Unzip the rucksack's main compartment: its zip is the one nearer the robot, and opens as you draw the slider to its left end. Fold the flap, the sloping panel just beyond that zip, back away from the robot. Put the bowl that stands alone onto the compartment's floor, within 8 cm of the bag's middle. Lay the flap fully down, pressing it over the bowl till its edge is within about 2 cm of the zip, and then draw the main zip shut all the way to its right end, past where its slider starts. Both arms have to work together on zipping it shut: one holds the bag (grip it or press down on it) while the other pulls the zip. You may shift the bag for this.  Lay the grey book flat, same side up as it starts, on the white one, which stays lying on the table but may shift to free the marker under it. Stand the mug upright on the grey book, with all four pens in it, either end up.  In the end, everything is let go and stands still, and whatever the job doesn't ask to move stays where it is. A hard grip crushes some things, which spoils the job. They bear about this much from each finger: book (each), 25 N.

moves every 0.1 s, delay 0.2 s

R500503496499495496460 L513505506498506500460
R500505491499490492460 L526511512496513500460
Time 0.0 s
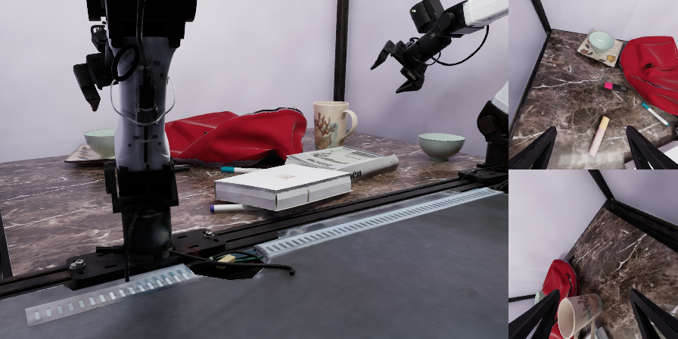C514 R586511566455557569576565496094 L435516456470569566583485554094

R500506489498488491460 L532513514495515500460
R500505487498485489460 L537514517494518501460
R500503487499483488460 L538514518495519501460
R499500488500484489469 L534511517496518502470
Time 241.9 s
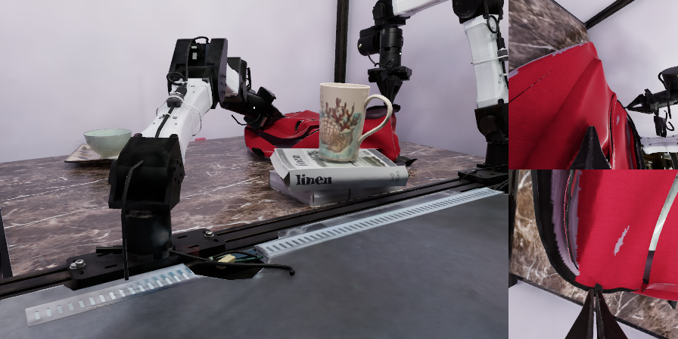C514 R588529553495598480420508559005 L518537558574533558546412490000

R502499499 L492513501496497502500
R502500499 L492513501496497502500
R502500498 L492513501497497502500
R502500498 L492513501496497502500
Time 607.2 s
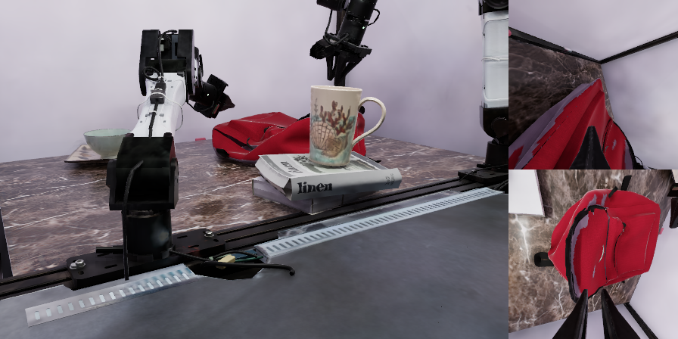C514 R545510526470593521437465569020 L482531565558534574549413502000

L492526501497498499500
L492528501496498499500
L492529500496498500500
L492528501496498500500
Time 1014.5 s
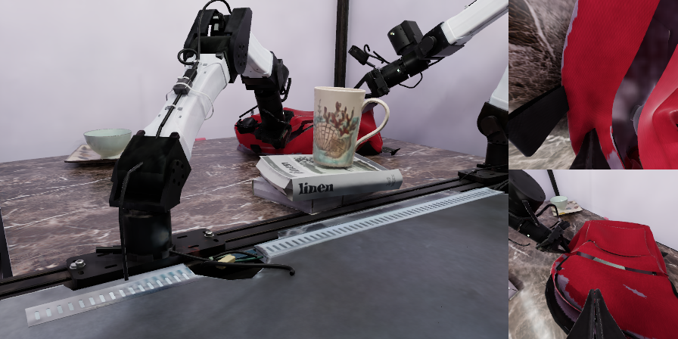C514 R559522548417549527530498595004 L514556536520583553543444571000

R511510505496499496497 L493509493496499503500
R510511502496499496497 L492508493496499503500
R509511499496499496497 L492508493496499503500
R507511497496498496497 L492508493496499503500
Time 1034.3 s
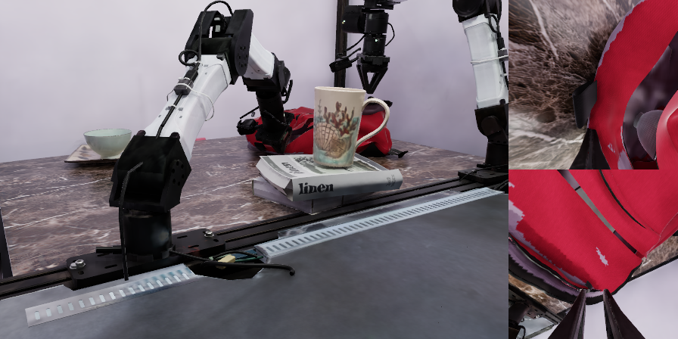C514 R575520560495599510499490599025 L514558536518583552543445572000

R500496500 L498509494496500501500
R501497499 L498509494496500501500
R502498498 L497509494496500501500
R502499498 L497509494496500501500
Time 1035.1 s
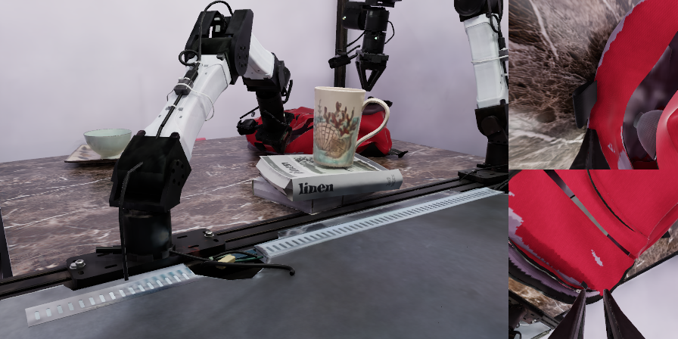C514 R574518561492599513499487599025 L514558536518583552543445572000

R502502499 L498509494496500501500
R502502499 L498509494496500501500
R502502499 L498509494496500501500
R501502499 L495498494499499500500
R502502499 L492487494502499499500
R501502499 L492475498506499498500
R501502499 L493463504510499496500
R502502499 L501448521519500493500
R501502499 L504441531523500491500
R501502499 L505441531522500492500
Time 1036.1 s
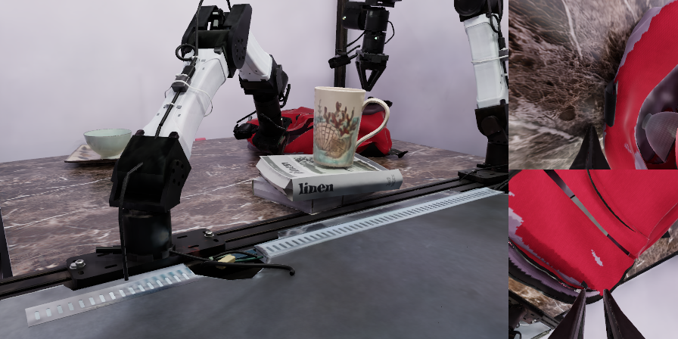C514 R574518561492599513499487599025 L512560532517584551543447573000

R501502499 L505441531520500492500
L504442529519500493500
L505442529519500493500
L504442529519500493500
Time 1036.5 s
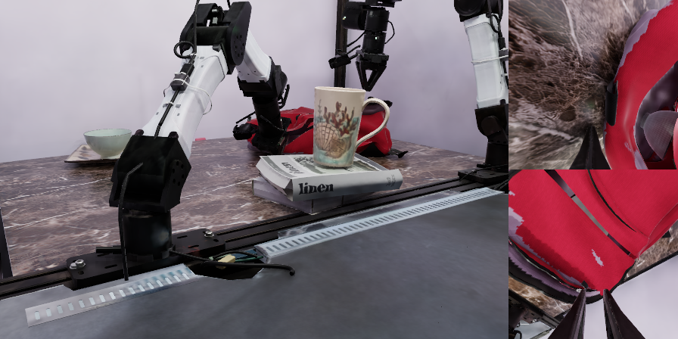C514 R574518561493599512499488599025 L512560533518583553542445572000

L504442529519500493500
L505443528519500493500
L507444527518500493500
L511445525518501494500
L514449522517502494500
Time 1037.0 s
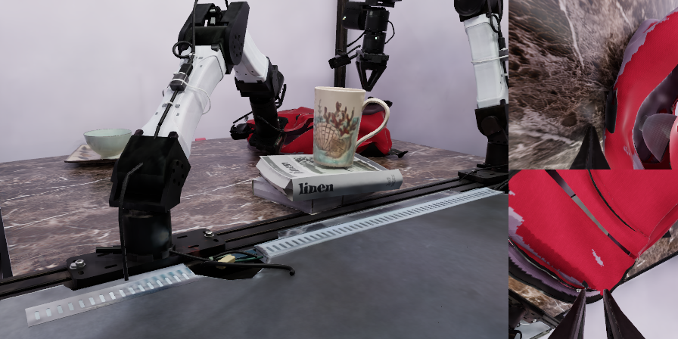C514 R574518561493599512499488599025 L509559534517582554541444572000

L514459518514502495500
L510475514510502496500
L507491508505501498500
L505501504
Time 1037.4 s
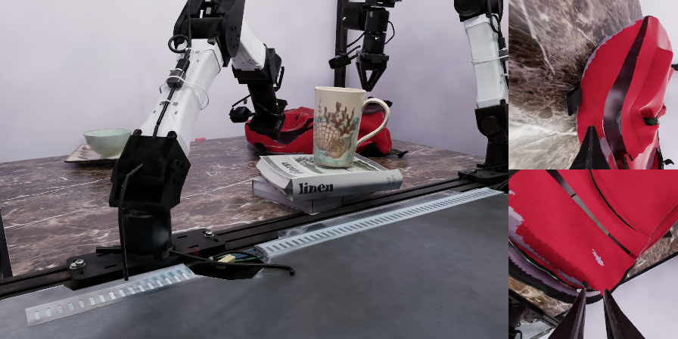C514 R574518561493599512499488599025 L511546539521573565538432563000

L504503502
L503505500
L503507499
L502510497
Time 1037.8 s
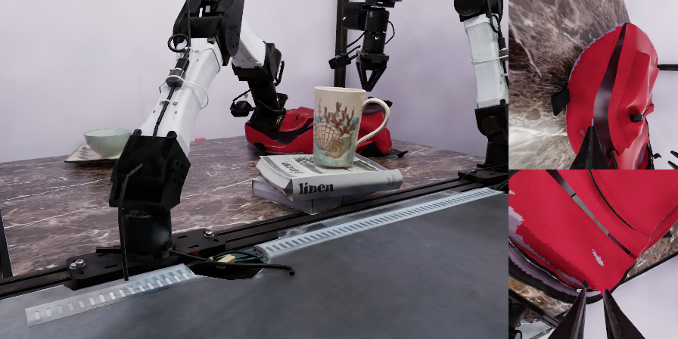C514 R574518561493599512499488599025 L511544541521571567538430561000

L502510497
L502510497
L501510498
L500510498
L499509498
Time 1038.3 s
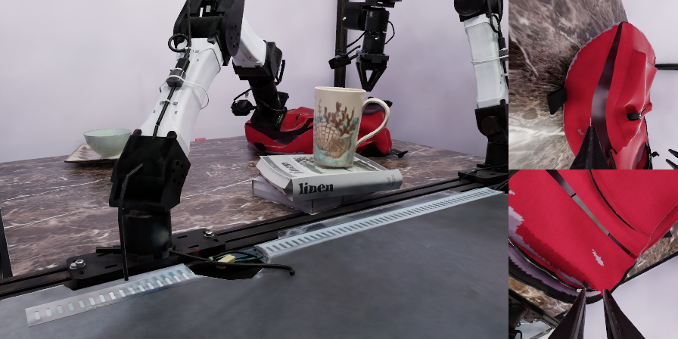C514 R574518561493599512499488599025 L512544541522571567538430561000

L499507498
L499504499
L499502499
L499502499
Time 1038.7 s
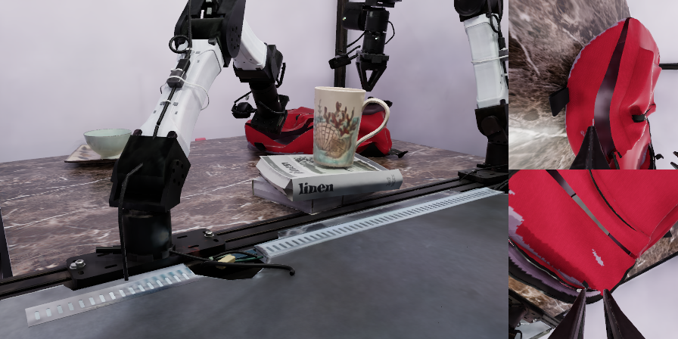C514 R574518561493599512499488599025 L512545541522571567538431562000

L499502499
L499502499
L499502499
L499502499
L499502499
L499502499
L499501499
hold
L505504507
L511507515501501500500
L516509520
L517509518501502499500
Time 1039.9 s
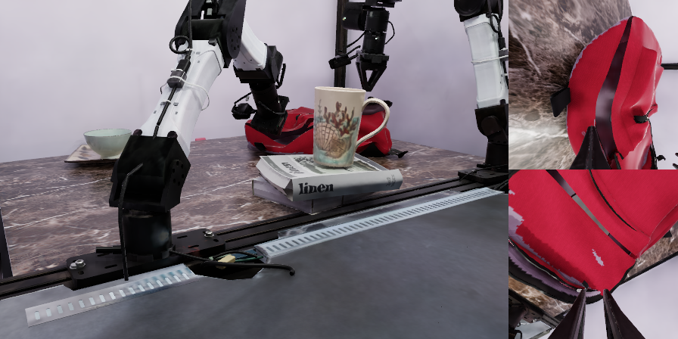C514 R574518561493599512499488599025 L512547542521572566538431562000

L515507513
L513503510
L511502509
L510503509
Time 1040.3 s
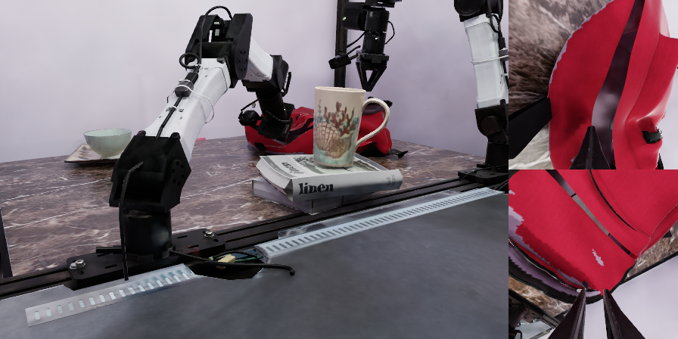C514 R574518561493599512499488599025 L516552547522572566539431561000

L508501506
L508502504501501500500
L507501504
L507503505
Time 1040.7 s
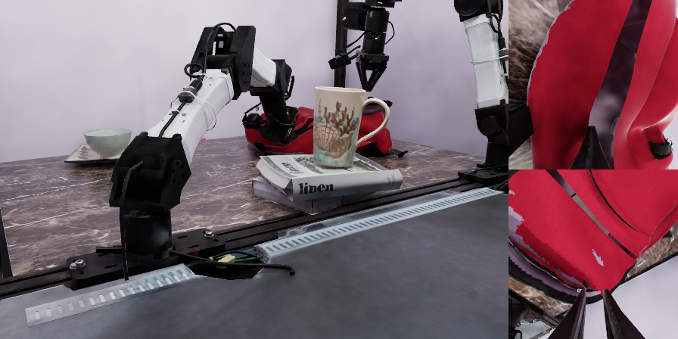C514 R574518561493599512499488599025 L519554550523571566539431561000

L508505505
L507506504
L507506504
L505505503
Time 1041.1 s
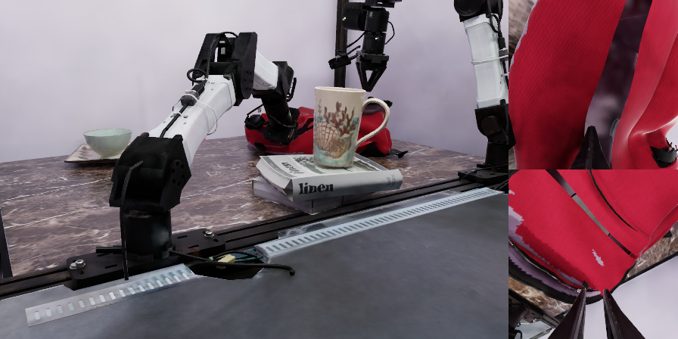C514 R574519561493599512499488599025 L521555552524570567539430559000

L503503501
hold
L500501498
L500501498
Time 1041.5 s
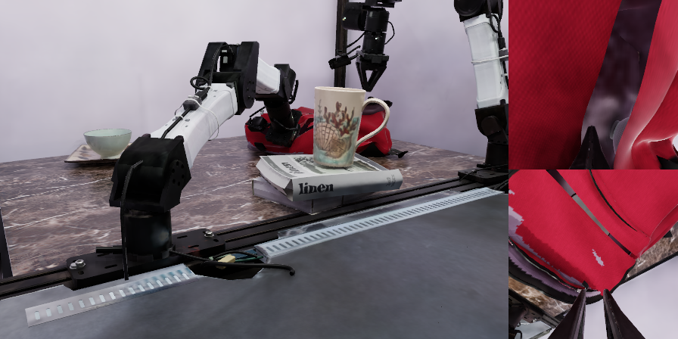C514 R574519561493599512499488599025 L522556553524570567540430559000

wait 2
R495499494500501499500 L496502495498500500500
R490499489500502498500 L491504492497500501500
R486499483500502497500 L485505486496500501500
R482498479500503496500 L478506480495500502500
